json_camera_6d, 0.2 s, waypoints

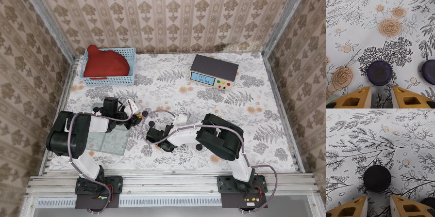R 85 91 1016, 35 -33 87, 91 33 -24, 22. L -118 36 1046, 70 -9 71, 53 73 -43, 21. Camera 944, -4 -49 -87
{"right": {"position": [0.085, 0.091, 1.016], "rotation": [0.204, -0.885, -0.419, 0.914, 0.325, -0.242], "gripper": 0.022}, "left": {"position": [-0.118, 0.036, 1.046], "rotation": [0.483, -0.675, -0.558, 0.531, 0.732, -0.426], "gripper": 0.021}}

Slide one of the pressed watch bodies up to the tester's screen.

{"right": {"position": [0.095, 0.077, 1.033], "rotation": [0.207, -0.885, -0.416, 0.914, 0.327, -0.241], "gripper": 0.022}, "left": {"position": [-0.120, 0.044, 1.052], "rotation": [0.487, -0.691, -0.535, 0.538, 0.720, -0.439], "gripper": 0.022}}
